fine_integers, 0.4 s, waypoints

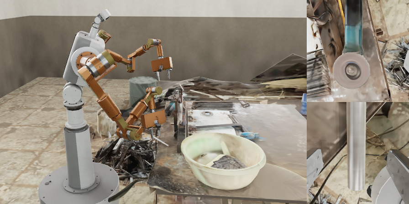R 508 -161 28, 10 -22 -97, -90 -44 1, 47. L 659 344 252, 9 -39 -92, -81 50 -29, 77. Base. Head -5 54. Camera 216 -1795 856, 16 93 -34, 99 -17 0
50766,-16084,2790,25355,-15801,3106,4734,65880,34411,25159,13949,-26274,5990,7672,0,0,0,-795,9486

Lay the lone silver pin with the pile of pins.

50892,-16378,2126,25352,-15807,3102,4650,65865,34420,25179,13928,-26295,5992,7595,-26,9,-7,-790,9469
